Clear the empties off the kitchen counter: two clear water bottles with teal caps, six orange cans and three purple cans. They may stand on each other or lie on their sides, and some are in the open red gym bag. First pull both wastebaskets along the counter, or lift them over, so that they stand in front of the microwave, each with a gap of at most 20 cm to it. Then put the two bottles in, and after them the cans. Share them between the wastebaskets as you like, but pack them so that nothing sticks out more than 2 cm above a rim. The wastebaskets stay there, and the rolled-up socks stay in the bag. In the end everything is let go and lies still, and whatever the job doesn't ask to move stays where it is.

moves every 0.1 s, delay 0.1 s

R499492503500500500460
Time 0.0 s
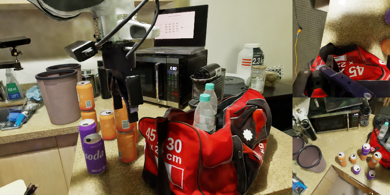C520 R487552352501600499452501588089e380463301

R497483505500500500460
R489481516500500500460
R483485524500500501469
R473491538499500501478
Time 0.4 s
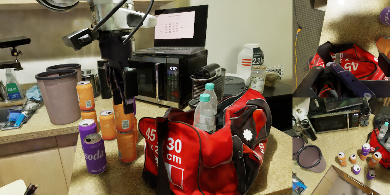C520 R485547356501600499452501588061e379464301

R468490546499500501488
R462489553
R462490552499501501500
R462491551
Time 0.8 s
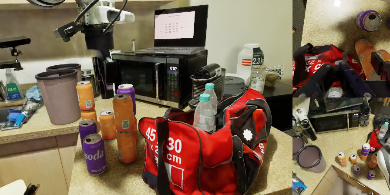C520 R469543377500600498452502588044e379464301

R462492553498500501500
R462494553
R461495553500499501500
R461497552
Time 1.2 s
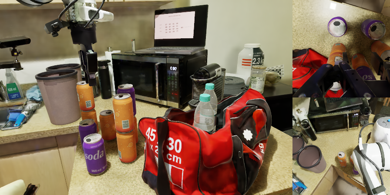C520 R455541396499600497452503587044e381462305

R461498553502499501500
R461500554502498501500
R461501553503498501500
R460501552503499501500
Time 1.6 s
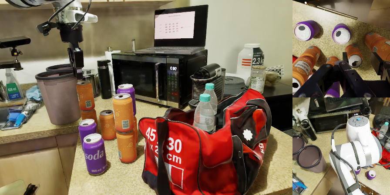C520 R438540418498600499449499586044e385460311

R460501552503499500500
R460500552
R460500553501501500500
R460499553
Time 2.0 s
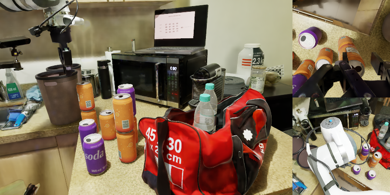C520 R418541441497600503448496586044e392459323

R461499552500503499500
R465498545500503499500
R470498540500502499500
R480498527
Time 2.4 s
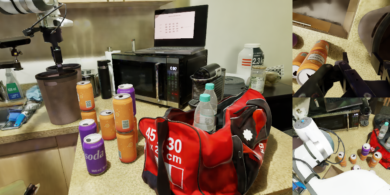C520 R404541458498600504451496587044e399460335

R486499519499502500500
R494499508
R498499503
hold
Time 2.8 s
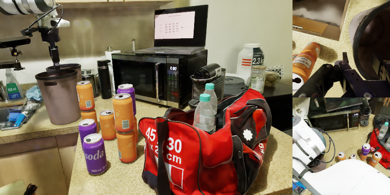C520 R399541464498600503453496588044e403462342

hold
R499511500
R498523501
R499533502
R500534503
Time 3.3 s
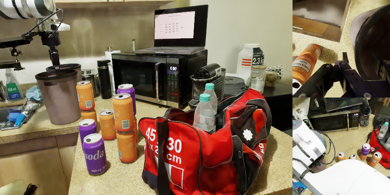C520 R398546464498600503453497588044e404462343

R500525502
R499519502
R499509502501500500460
R500503501501500500460
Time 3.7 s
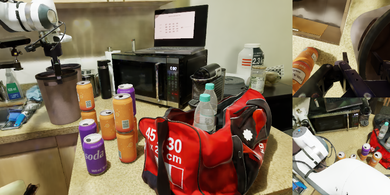C520 R398556465498600503453496588040e405463345

R500500501500500500460
R501500500500500500469
R501500500500500500478
R500500500500500500488
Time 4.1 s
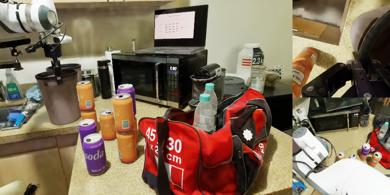C520 R398556465498600503453496588006e405463345

R500500499500500500495
R500501499500500500495
R500501499500500500495
R500492499502500501495
R500483499504500502495
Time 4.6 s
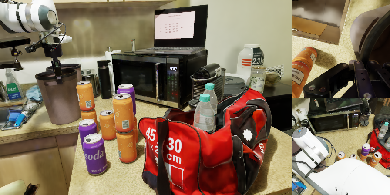C520 R398556465498600504453496588005e405462345

R507477497504499502495
R513477496503500501495
R528478496
R537475497
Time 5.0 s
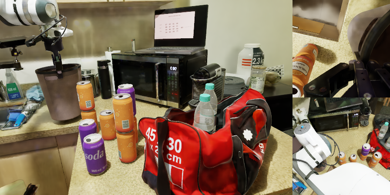C520 R402549463496600507453492588005e403461340

R544470499501501499495
R545469499
R545471498500502499495
R547472496
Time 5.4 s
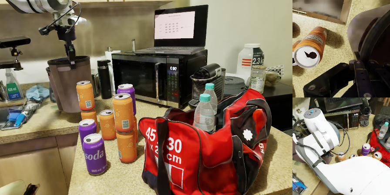C520 R423537462498600508455492589005e404461338

R549476495500501499495
R549478493
R550483489501501499495
R550485487
